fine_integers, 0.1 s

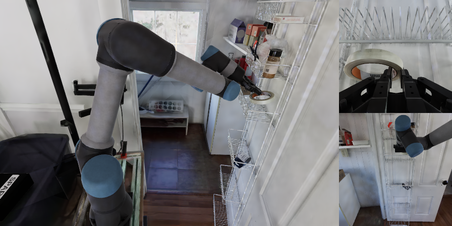R 638 329 337, 81 -24 -53, 27 96 -1, 13. Camera 167 -381 672, 8 85 -53, 100 -8 2
63799,32912,33658,2906,21164,-1723,1329

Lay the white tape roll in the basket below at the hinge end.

61203,33837,35945,2687,20841,-1631,0
